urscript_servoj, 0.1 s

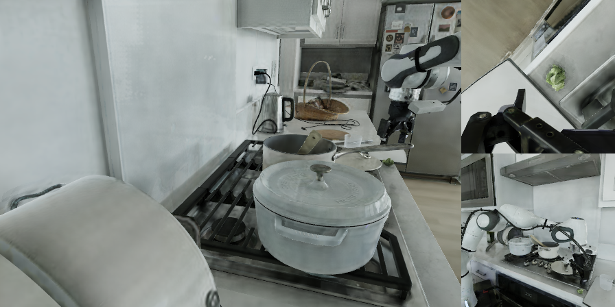R joints -25 32 -21 -80 12 114 -25, 551 -471 79, 5 -3 -100, 40 92 -1, 87. Camera 286 701 400, 63 -71 -32, -75 -66 0
servoj([-0.4335, 0.5524, -0.3657, -1.3953, 0.2141, 1.9856, -0.4308])
rq_move(0)

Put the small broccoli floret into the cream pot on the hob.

servoj([-0.4509, 0.5830, -0.3585, -1.3487, 0.2334, 1.9820, -0.4423])
